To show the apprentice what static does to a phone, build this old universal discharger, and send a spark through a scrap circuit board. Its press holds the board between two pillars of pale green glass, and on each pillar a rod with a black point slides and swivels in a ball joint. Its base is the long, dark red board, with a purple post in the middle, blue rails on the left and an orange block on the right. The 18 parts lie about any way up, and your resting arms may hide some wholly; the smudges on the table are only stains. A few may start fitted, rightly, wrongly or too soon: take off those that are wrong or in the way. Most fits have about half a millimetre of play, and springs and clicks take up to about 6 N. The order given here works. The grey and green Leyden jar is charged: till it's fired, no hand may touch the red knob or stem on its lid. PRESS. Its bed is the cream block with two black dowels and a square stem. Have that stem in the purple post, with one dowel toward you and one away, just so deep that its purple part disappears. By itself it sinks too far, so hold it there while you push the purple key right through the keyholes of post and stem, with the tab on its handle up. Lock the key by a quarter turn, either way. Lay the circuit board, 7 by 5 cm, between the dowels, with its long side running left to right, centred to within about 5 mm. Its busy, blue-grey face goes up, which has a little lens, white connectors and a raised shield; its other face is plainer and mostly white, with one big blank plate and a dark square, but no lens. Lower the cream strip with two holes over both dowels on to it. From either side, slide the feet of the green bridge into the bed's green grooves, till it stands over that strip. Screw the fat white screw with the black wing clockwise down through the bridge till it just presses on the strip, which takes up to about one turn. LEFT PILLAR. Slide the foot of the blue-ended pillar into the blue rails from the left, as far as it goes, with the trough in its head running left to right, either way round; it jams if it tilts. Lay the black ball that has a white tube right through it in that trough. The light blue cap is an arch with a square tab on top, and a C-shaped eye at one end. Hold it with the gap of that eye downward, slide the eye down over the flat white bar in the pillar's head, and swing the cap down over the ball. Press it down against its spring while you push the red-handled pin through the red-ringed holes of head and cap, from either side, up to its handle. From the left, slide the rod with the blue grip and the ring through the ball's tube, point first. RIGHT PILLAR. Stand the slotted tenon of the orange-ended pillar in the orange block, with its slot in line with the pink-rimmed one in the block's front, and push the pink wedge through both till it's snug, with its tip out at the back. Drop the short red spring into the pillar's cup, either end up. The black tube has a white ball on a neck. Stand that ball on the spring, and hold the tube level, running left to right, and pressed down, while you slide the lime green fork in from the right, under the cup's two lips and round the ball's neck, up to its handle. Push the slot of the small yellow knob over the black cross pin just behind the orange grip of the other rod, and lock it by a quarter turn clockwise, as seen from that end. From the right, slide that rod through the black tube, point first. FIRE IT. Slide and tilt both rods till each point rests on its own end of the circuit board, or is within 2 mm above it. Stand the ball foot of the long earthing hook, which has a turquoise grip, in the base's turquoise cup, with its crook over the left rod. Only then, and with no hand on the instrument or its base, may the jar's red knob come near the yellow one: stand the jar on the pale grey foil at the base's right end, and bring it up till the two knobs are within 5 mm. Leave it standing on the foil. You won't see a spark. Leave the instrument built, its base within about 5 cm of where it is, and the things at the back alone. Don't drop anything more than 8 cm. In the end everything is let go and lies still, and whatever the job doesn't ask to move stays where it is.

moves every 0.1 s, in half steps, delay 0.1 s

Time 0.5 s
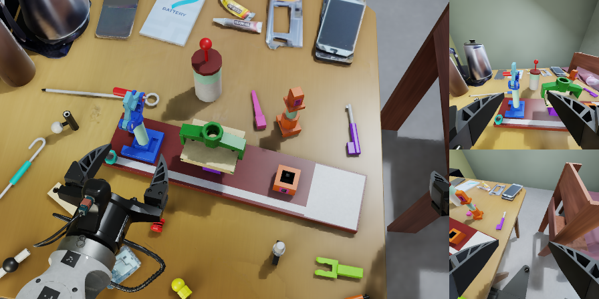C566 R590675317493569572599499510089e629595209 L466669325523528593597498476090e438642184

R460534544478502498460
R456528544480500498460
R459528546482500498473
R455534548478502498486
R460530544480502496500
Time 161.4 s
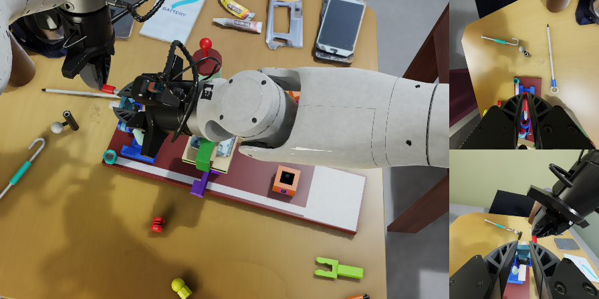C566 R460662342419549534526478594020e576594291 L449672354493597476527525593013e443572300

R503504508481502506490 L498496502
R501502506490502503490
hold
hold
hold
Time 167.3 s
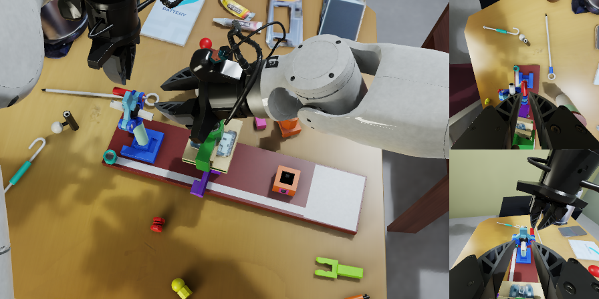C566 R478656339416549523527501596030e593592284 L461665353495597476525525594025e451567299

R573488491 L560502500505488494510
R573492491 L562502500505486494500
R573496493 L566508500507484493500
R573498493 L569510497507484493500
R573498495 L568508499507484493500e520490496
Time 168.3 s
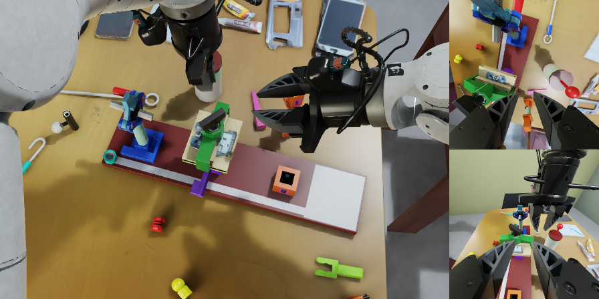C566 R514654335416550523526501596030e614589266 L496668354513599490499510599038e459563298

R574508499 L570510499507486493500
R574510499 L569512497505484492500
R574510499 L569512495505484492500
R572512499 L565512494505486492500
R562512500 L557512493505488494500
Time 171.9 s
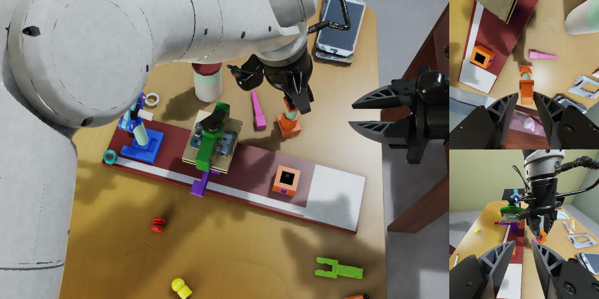C566 R547659334416550523527500596030e624591251 L532681354527596507472501596038e468574301

L504514500
L502506500500500502462
L502502498500500502462
L500500500500500500476
L500500500500500500481
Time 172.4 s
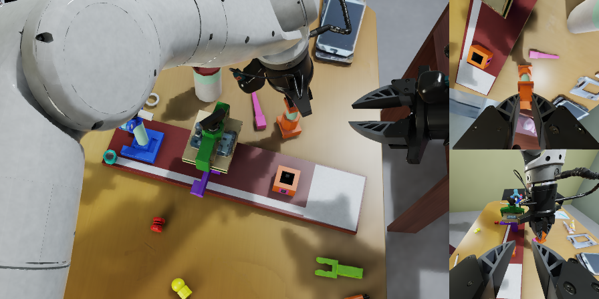C566 R547659334416550523527500596030e624591251 L532683354526596507472501596020e469575301

L500500498500500500481
L500500498500500500481
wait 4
R494504499508502501500 L500490500
R486506497516504502500 L500478500
R477510490524508504500 L500460500501494494490
R469512487531510507500 L498448502501488490490
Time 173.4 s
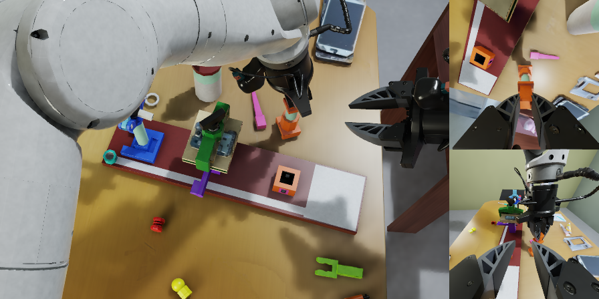C566 R546660334417547530530492595029e624592250 L532681353527596506472502596020e468574301

R466514483533510507509 L490450497500478484490
R465514485533510507509 L489454493500472478490
R465514485535510507505 L484460482500470476490
R466516483533510507500 L482460478500470476490
R464516482533510509500 L479462470500472476490
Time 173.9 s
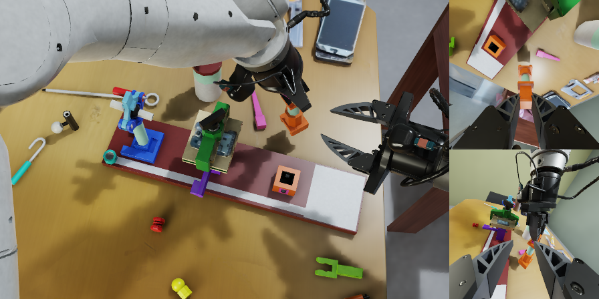C566 R538662332419528551540463584038e626597245 L529671350540591513452508587020e453566299

R461516484533508509500 L479464470500472476490
R460518482533508507500 L477466466500470478490
R461516484533510507500 L477468466500470478490
R469514487525506506500 L479472464498472476490e418510474
R475510492518504504500 L479474466498472476490e420518474
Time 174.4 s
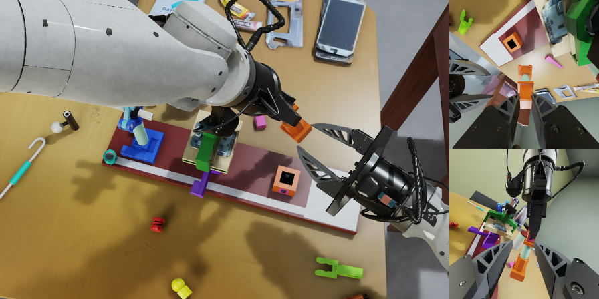C566 R530665328423505564550442565038e623605250 L524664341552582526434520572020e434562294

R488502501510504501500 L488484479500482484490
R492500499 L490490479499484488490
R498498502 L490488483502480484490
R498498502 L490490479499484486490
R498498502 L487494485499484488490
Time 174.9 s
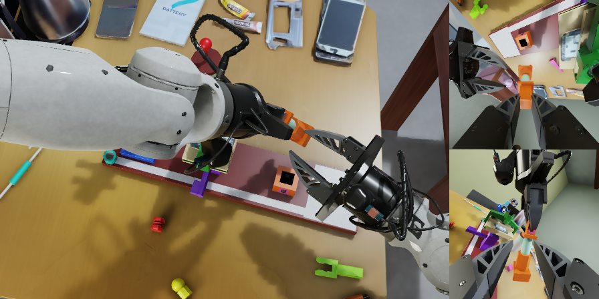C566 R528666328424500565551439560038e621608252 L521660335558573535425530559020e421565289

R498498502 L491494487499482488490
L491496487497484488490
L493496489499488490490
L494498495501492494490
L497500494499490492490
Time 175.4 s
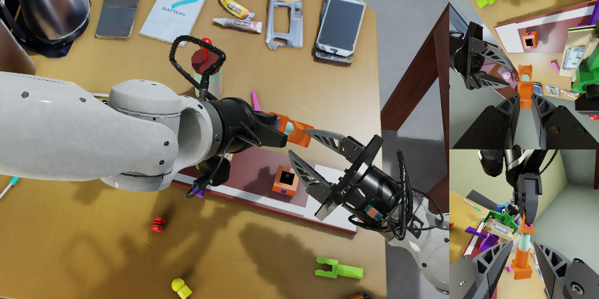C566 R528666328424500565551439560038e621608252 L519659332560568543422538549020e416568287

L496498496499484488490
L495498491499482486490
L497500494499488492490
L498502496499490492490
L500498500501488490490e490522499
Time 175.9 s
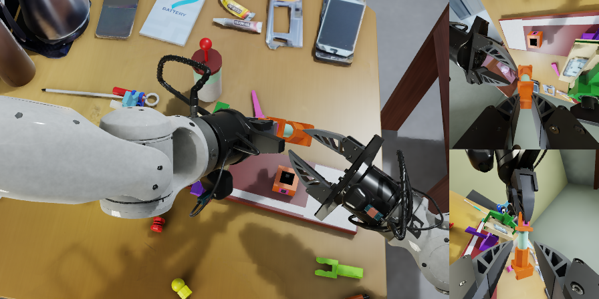C566 R528666328424500565551439560038e621608252 L517659331560563549420545540020e413571286

L500500498501494494490
hold
L502496502
L502496502
L502496502
L502496502
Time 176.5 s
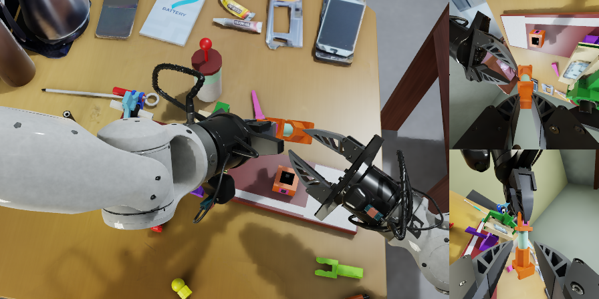C566 R528666328424500565551439560038e621608252 L517659330560561552420548536020e412574286

hold
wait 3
R487500511
R478500518502502500500
R476500518
R481502514
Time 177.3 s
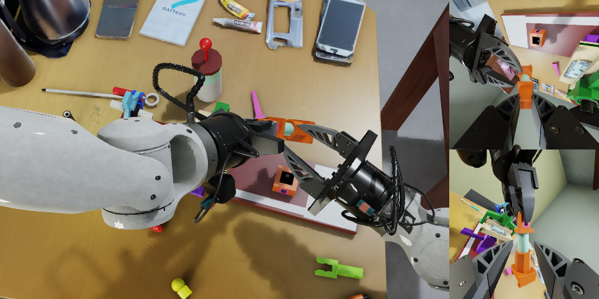C566 R525666330425499566552438559038e620609255 L517659331560561552420548537020e412574286

R487500513502502498500
R489500509
R489502507
R491500507
R493500507
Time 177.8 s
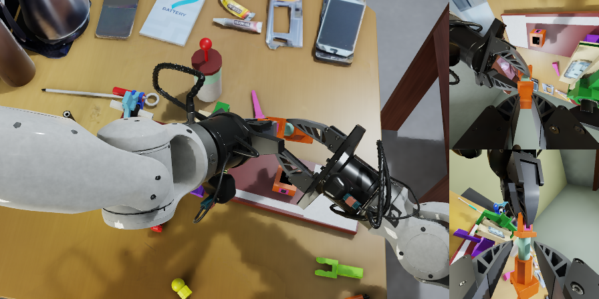C566 R522666333425499566552437558038e618611258 L517659331560561552420548537020e412574286

R493500507
R493500507
R496500504500500500462
R500502502500500500462
R500502502500500500476
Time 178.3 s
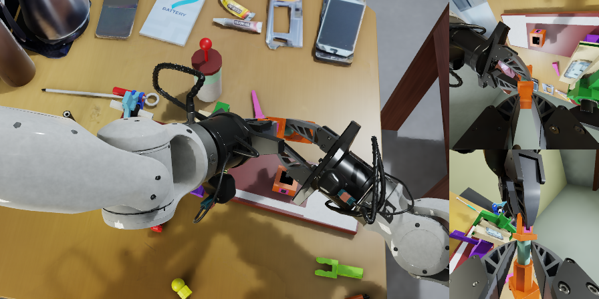C566 R520666334425499566552437558022e617611259 L517659331560561552420548537020e412574286

R500502500500500500479
R500502500498500500479
R500502498498500500479
hold
hold
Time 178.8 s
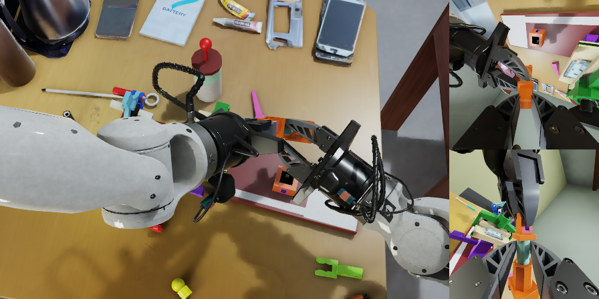C566 R520666334425499566552437558021e616611259 L517659331560561552420548537020e412574286

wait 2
L502500500500500500514
L502500500500500500512
L500500500500500500510
R502498502 L496504498
R502498502 L498504498
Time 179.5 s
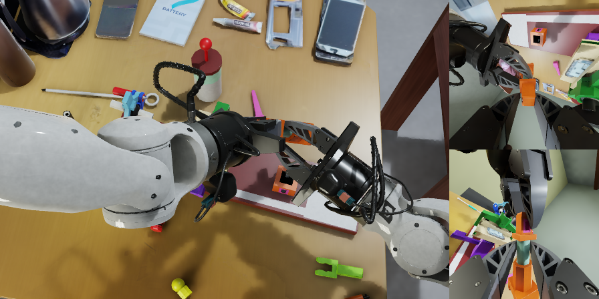C566 R520666334425499566552438559021e616611259 L518658331561560552420548537031e411574285

R502498502 L498504500
L485490489
L472476475
L466464473
L464460474
R507496495505500492490 L479474488
R513492487509500487490 L492488499
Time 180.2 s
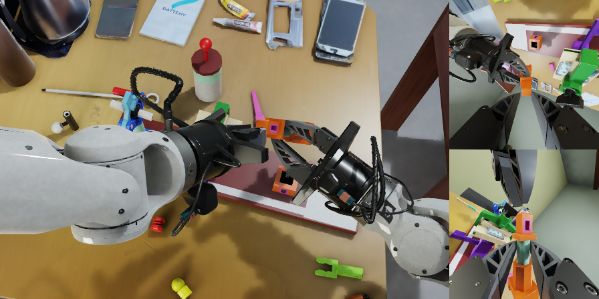C566 R520666334425500566551437558021e617611258 L511652325560561552420548537031e404572278

R522488476512498477490
R527488468515498469490
R529486467517500468490
R527486466517500468490
R525488470517500468490
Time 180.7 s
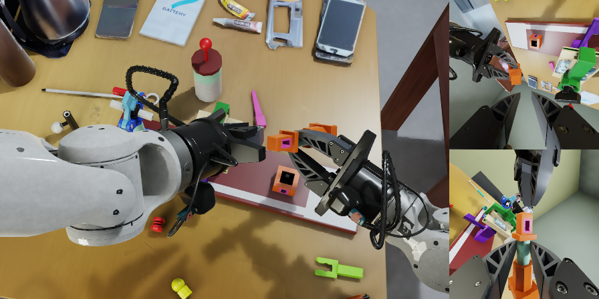C566 R526664327426509566533419548021e623605251 L511651325560560552420548537031e403572276

R523488474517500468490
R521490474517498468490
R520490476517498468490
R518492480517500468490
R516492481517500468490
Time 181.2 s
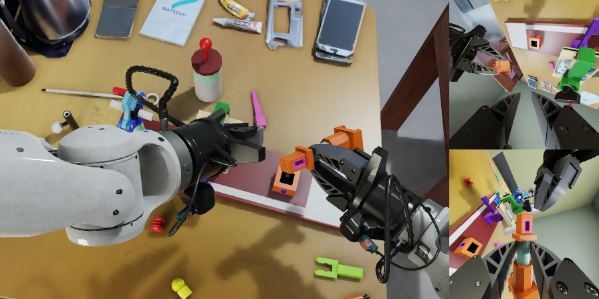C566 R532662321430520568505406534021e627599240 L511651325560561552420548537031e403572276

R512494483517500468490
R511496485517500468490
R510498485517498468490
R509498489517500468490
R507500491517500468490
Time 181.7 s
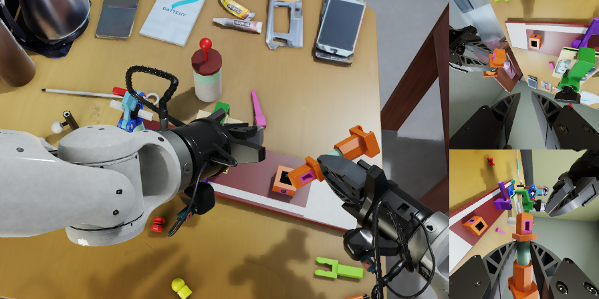C566 R536661318437530572475405518021e629597233 L511651325560561552420548537031e403572276

R503500490517498468490
R503504494517500468490
R500504496519500468490
R492508495517498468490
R492510497517498468490
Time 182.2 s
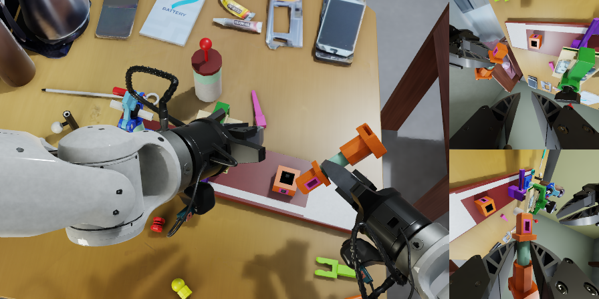C566 R538662317448535578447415502021e629597235 L511651325560561552420548537031e403572276

R490510499517496468490
R488512499517498468490
R486514503517498468490
R482516502515496467490e478512558
R483520504515496467490e475518556
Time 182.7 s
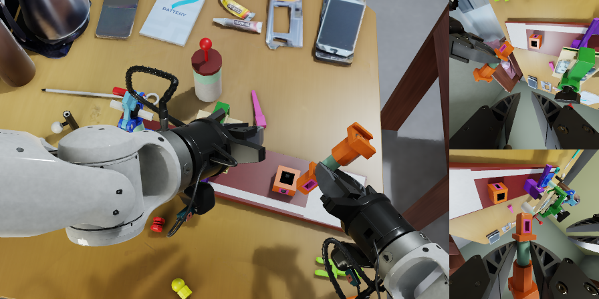C566 R537665318458536583424436490021e625597247 L511651325560561552420548537031e403572276

R485518509517498468490
R481520512519498468490
R477524512517498468490
R475528512517498468490e462544545
R475526514517496468490e465550533
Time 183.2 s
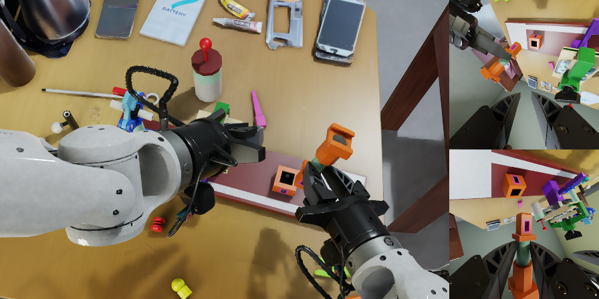C566 R534670321469534589408465481021e616602262 L511651325560561552420548537031e403572276

R478528520517498469490
R474526522517498469490
R479518512512498481490
R483514506507498489490
R489518509507500489490
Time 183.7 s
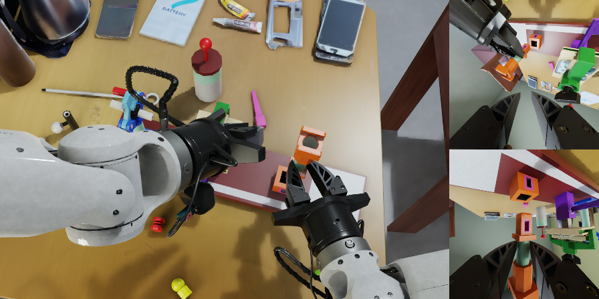C566 R529676325475529593403491477021e608611270 L511651325560561552420548537031e403572276

R487516509507500491490e486532499
R489514507505500492490e495530491
R493510505
R498508504502500498490
R496506502
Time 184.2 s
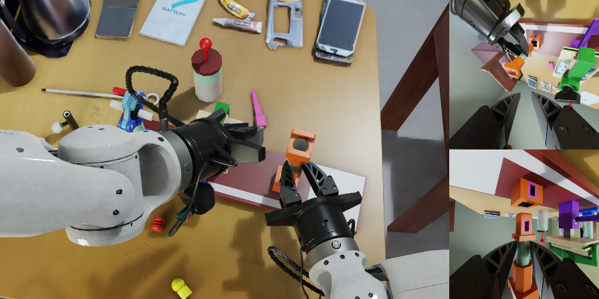C566 R528680326477527594403499477021e605617270 L511651325560561552420548537031e403572276

R498508500
R496510500e503520486
R496508500e506522482
R502504502
hold
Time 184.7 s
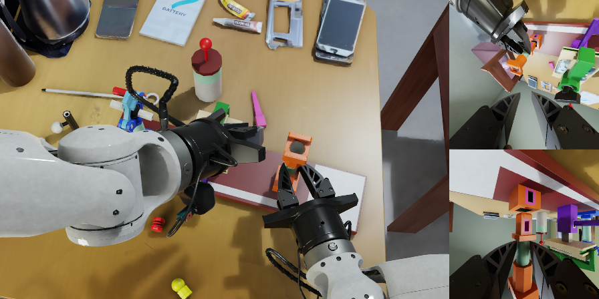C566 R527682326477527594403500476021e605620268 L511651325560561552420548537031e403572276

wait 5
R500502500
R498504500502498500490
R498508500
R498512498
R498514496e501514488
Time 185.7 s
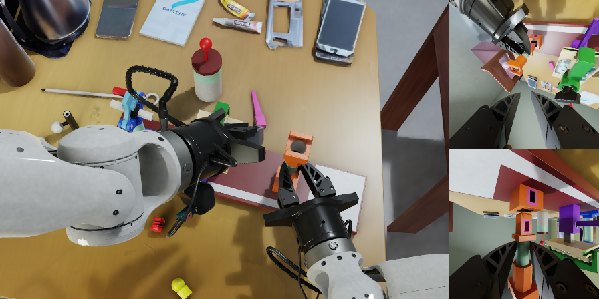C566 R527683327477525594403500476021e605621268 L511651325560561552420548537031e403572276

R498512496e503516486
R502512500
R502510500
R500510500
R500512500
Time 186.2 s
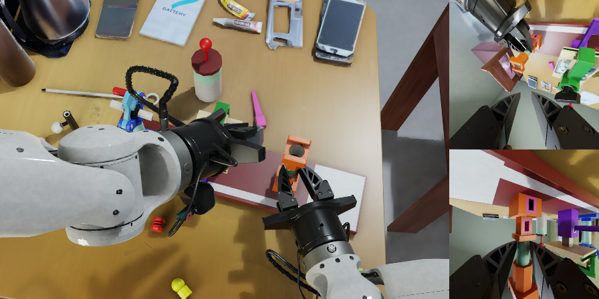C566 R527686327476526594403500476021e605623266 L511651325560561552420548537031e403572276

R500512500
R500510500
R500510500e501514488
R500512500e501514488
R500512500
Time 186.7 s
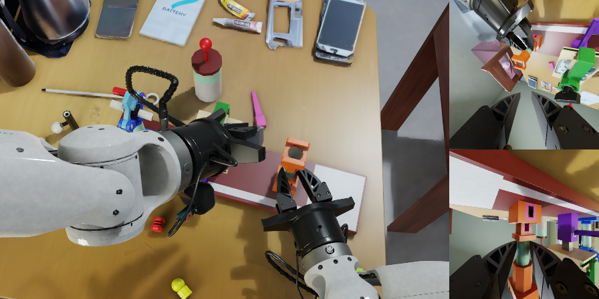C566 R527688327476526594403500476021e605625265 L511651325560561552420548537031e403572276

R500508500
R500510500
R500512500
R500512500
R500510500
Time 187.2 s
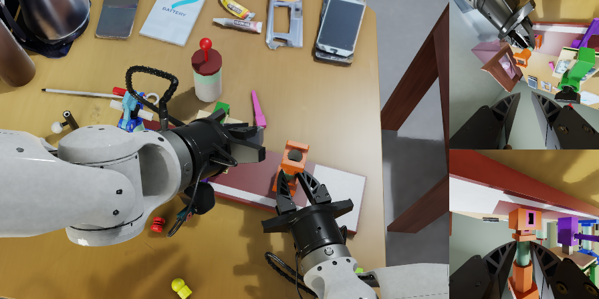C566 R527691327476526594403500476021e604627265 L511651325560561552420548537031e403572276

R500510500
R500510500
R500506500e501510492
Re503508492
hold
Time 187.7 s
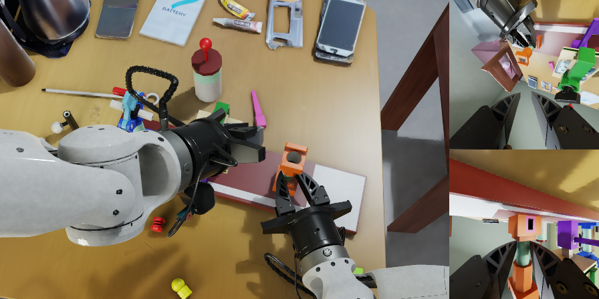C566 R527692327476526594403500476021e604628264 L511651325560561552420548537031e403572276

hold
hold
R500502498500500500514 L504502517496498502500
R500502498500500500511 L509506535493498505500
R504496482500500500508 L513510555489496513500
R509492467 L516516564480494520500
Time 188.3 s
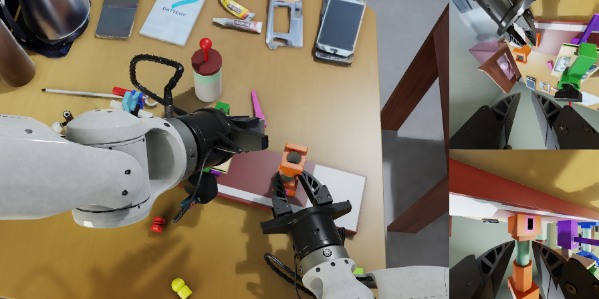C566 R527692326476525594403500475031e604628263 L511653329557565550418547533031e407570279

R512494457 L519518570480490524500
R512496457 L520524568482490524500
R509498471 L516520542489494515500e551502537
R505504486e510508481 L514526542489492515500e549512535
R502504496e508510481 L514542546482490518500
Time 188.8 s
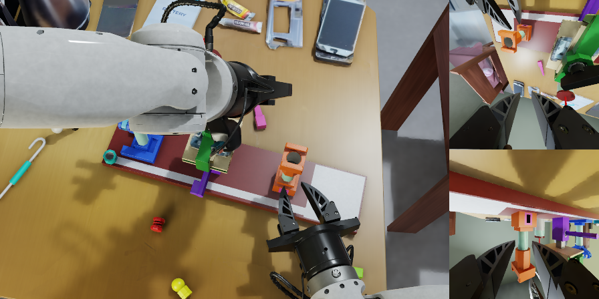C566 R529690319476525594403500475031e607628260 L514658344540581542408535520031e422567290

R504502498 L516534542489492515500
L515542536489490515500
L512556537486488517500
L514556538486488517500
L511562527487488515500
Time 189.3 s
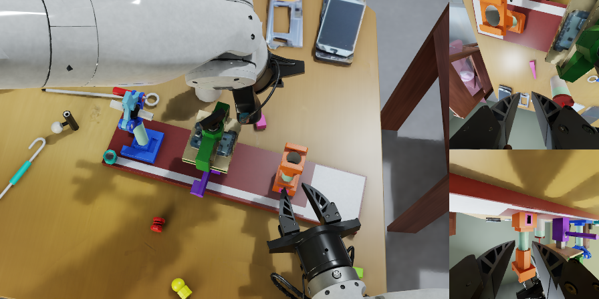C566 R529690318476525594403500475031e608629258 L516669355523591535403522506031e439571298

L514566525489488513500
Re505508486 L512572519487488515500
Re506508484 L509572513489488513500
L507566507491488509500e545560510
L504558502493490507500e534554505
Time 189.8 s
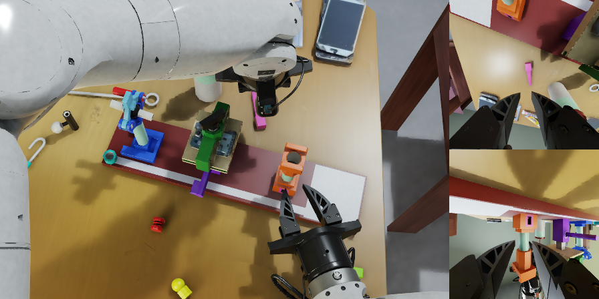C566 R529690318477526594403500476031e609630257 L517684361508596527401510494031e454581303

L506546501493492505500
L506536499493494505500
L506520499
L504518498498498502500
L502518498498496502500
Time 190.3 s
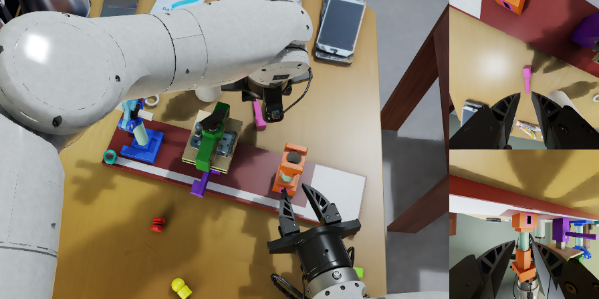C566 R529690318476526594403500476031e609630256 L517693362502597524401505488031e461590304

L502520496
Re503506488 L502518498498496502500
Re503506488 L500516500
L502514498
L502514496498498502500
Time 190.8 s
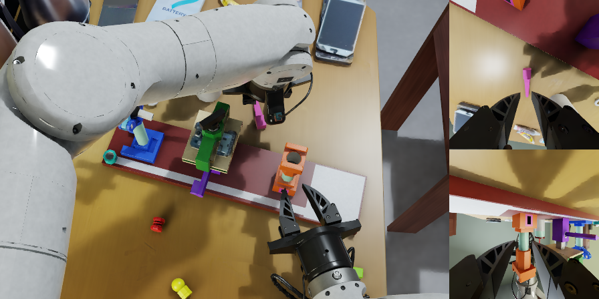C566 R529690318476526594403500476031e609630255 L517696362500597523401503485031e463593303

L502514498
L502510496
L502506498
hold
L502502498
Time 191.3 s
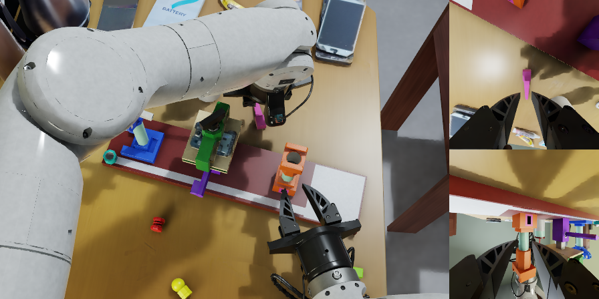C566 R529690318476526594403500476031e609630255 L517698362499598522401502484031e465594303

L502502498
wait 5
L500518502
L499530506
L498534504
L498526504
L498522502
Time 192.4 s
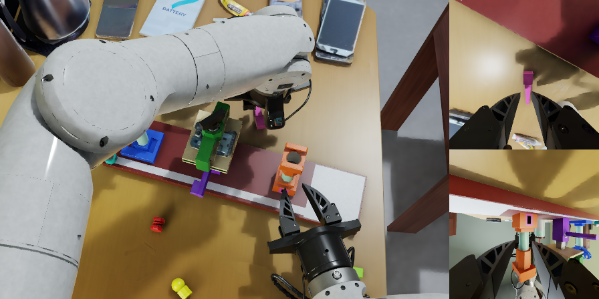C566 R529690318476526594403500476031e609630255 L518703363499598522401503484031e467598303

L498512502
L500510502
L500512504
L498516504
L498516502
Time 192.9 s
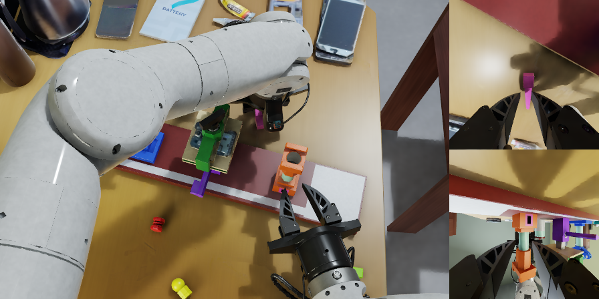C566 R529690318476526594403500476031e609630255 L518706363499598522401503484031e468601302

L498512502
L500506502498500500470
L500502502498500500470
L500500502500500500483
L500500498500500500490
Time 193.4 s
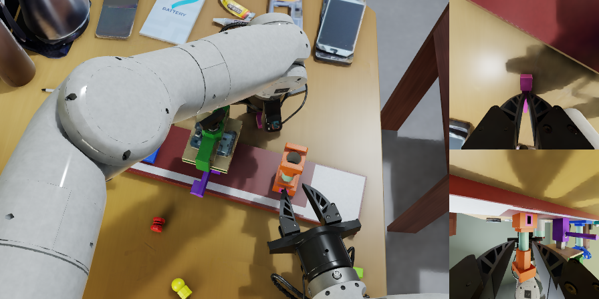C566 R529690318476526594403500476031e609630255 L517708364499598521401503484012e469603302

L500500498500500500490
L500500500500500500490
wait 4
R501496494494496501500 L500486500
R503492486487492505500 L500474500
R510482485481486508500 L500446504504500496490
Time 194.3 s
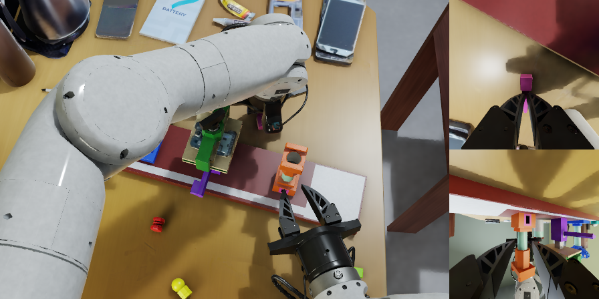C566 R529690317474528592404498473031e611628254 L517707363499598520401502485012e468601302

R511478485479484508500 L500428504507498493490
R515474491483488506500 L497430506507498495490
R511474495483488506500 L498430504509498493490
R510468499483486506500 L500426498511498491490
R514464503483486508500 L500418498511498489490
